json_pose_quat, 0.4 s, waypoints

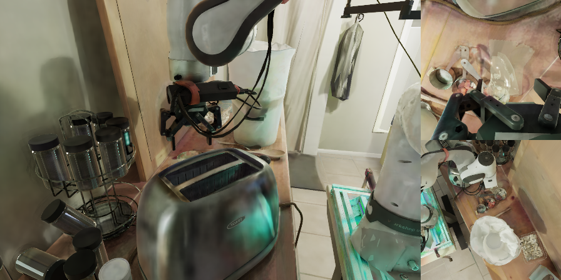R 481 4 124, 2 0 -100, 82 58 2, 88. Camera 266 517 406, 28 -86 -43, -96 -29 -3
{"arm": {"position": [0.481, 0.004, 0.124], "rotation": [0.010, 0.460, 0.888, 0.007], "gripper": 0.088}}

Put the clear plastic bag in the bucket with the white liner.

{"arm": {"position": [0.504, 0.005, 0.094], "rotation": [0.000, 0.502, 0.865, 0.000]}}
